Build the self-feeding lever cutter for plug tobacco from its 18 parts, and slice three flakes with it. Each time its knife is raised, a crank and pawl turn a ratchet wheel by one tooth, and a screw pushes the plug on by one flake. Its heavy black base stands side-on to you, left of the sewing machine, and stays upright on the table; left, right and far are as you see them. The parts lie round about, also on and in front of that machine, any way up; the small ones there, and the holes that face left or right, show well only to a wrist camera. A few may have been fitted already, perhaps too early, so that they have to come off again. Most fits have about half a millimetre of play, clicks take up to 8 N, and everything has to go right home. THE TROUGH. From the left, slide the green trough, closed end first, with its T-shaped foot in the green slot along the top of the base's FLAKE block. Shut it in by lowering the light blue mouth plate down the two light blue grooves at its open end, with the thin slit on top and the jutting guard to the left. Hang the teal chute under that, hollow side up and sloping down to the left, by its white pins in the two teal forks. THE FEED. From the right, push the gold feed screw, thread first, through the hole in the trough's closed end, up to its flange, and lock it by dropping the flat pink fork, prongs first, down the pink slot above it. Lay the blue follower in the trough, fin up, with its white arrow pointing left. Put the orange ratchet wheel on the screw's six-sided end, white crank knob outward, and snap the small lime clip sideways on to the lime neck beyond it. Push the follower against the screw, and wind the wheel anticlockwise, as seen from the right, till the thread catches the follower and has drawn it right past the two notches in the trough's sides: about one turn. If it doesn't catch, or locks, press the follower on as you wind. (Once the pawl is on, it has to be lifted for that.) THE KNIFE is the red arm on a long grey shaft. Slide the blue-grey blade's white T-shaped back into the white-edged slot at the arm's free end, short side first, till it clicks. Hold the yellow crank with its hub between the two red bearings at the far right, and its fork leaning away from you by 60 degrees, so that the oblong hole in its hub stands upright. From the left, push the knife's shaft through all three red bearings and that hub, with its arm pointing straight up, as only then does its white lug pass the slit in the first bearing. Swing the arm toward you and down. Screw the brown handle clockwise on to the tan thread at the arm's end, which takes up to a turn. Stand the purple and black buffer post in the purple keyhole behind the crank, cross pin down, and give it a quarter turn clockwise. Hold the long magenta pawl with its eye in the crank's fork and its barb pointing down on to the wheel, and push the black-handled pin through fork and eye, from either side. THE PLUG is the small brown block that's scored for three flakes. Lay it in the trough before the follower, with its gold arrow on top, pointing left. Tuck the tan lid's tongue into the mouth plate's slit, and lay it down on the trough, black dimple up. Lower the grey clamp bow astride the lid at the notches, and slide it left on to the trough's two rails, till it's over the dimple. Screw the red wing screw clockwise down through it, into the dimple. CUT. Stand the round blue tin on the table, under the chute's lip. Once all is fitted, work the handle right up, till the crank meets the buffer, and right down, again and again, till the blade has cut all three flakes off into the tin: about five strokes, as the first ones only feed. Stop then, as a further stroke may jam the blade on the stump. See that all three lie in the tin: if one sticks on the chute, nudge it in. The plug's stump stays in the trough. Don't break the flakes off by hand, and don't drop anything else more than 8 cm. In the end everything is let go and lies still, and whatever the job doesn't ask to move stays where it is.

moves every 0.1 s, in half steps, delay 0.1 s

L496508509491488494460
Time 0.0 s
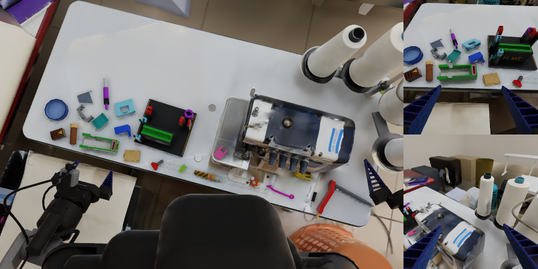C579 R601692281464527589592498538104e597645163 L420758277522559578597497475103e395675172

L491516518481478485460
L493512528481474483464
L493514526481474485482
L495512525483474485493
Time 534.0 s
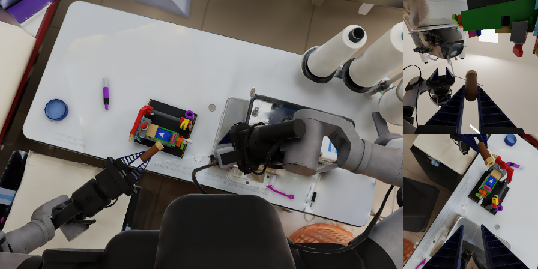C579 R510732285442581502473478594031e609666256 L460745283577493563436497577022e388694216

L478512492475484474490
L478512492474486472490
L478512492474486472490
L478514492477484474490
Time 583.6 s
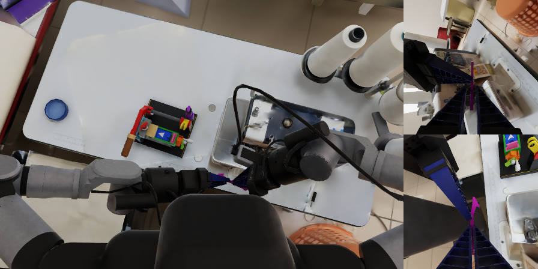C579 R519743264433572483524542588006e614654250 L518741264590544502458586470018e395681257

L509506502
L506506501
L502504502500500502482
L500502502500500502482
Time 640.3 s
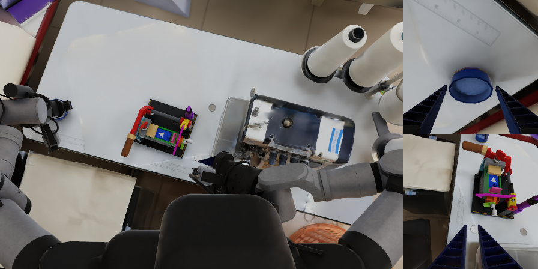C579 R495756277431567528519480596021e601677261 L375787324494598520404499473084e393683253

L499506504
L499508504
L499508506
L499504506
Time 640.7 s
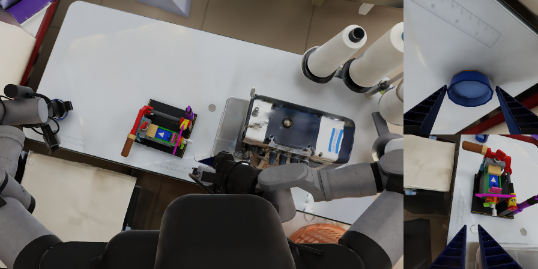C579 R495756277431567528519480596021e601677261 L375789324494598520404499473084e394684254

L501500504502500500460
L500498502502500500460
L500498500500500500460
L498500500500500500460
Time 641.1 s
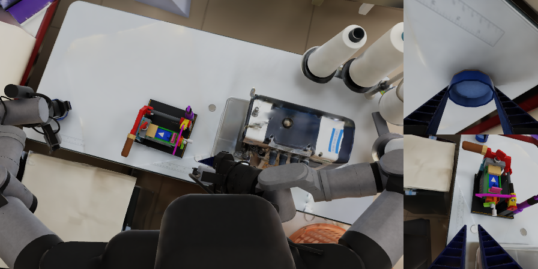C579 R495756277431567528519480596021e601677261 L375789325494598521404500473072e395685254

L498500500500500500460
hold
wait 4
L510486500500508500490
L520472498498516498490
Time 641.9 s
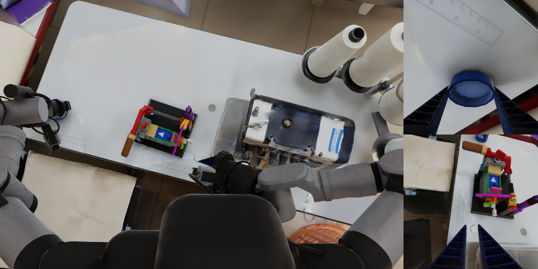C579 R495756277431567528519480596021e601677261 L376788325495598521403500474072e394684254

L531480494498530500490
L541496492498538500490
L545504490498538498490
L543502490498536498490
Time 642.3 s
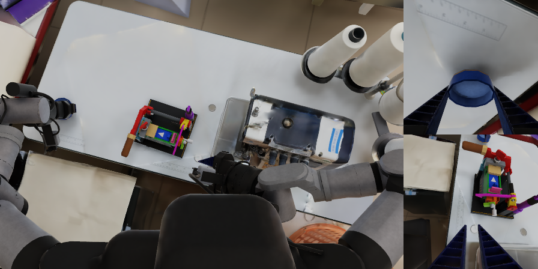C579 R495756277431567528519480596021e601677261 L384785325500598520400500499072e391682252

L543502488500538500490
L545502490500538500490
L545502490500538500490
L545502490500538498490
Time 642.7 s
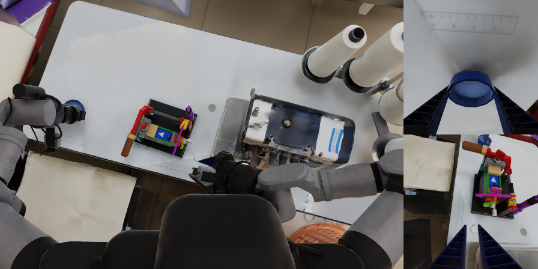C579 R495756277431567528519480596021e601677261 L393785323506598520404500527072e391682251

L544502486498538498490
L544502486498538500490
L549502489500538500490
L549500489500538500490
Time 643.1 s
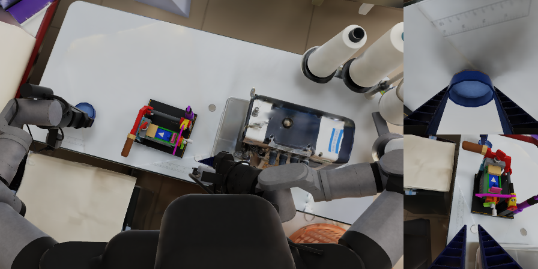C579 R495756277431567528519480596021e601677261 L402785321511598517415500553072e391682251

L549500489500538498490
L551500489502538498490
L548502487502538500490
L548502485500540500490
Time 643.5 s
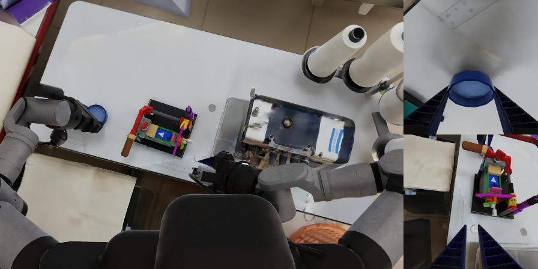C579 R495756277431567528519480596021e601677261 L412785319516598514433500574072e392683252

L548500487500540500490
L549500489500538500490
L544500488500534500490
L537500489500530500490
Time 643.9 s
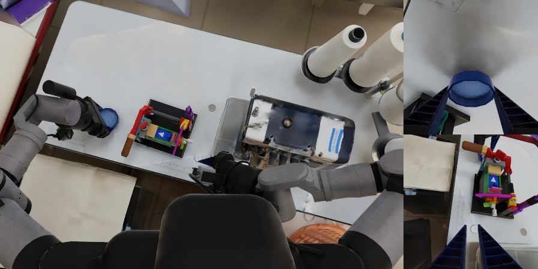C579 R495756277431567528519480596021e601677261 L422785316519598509456500590072e393684253

L529500491500524500490
L517502493500514500490e506510499
L513502494500512500490e504510497
L515502493500512498490
